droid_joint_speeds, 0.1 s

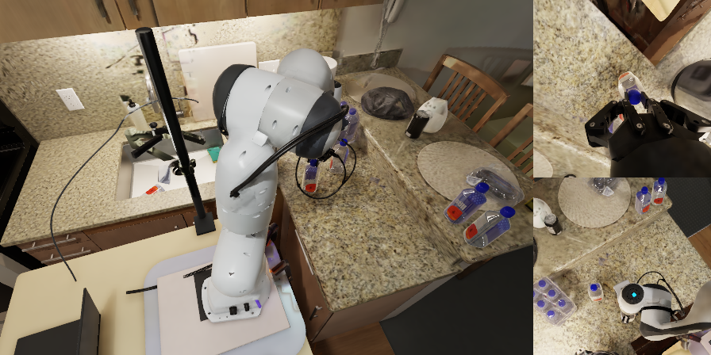R joints -26 5 69 -136 -7 139 11, 367 340 61, 0 0 -100, -62 79 1, 32. Camera -39 -301 827, 20 62 -76, 95 -31 0

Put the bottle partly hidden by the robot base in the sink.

[-0.19, -0.60, 0.20, 0.12, 0.83, -0.32, -0.57, 1.00]
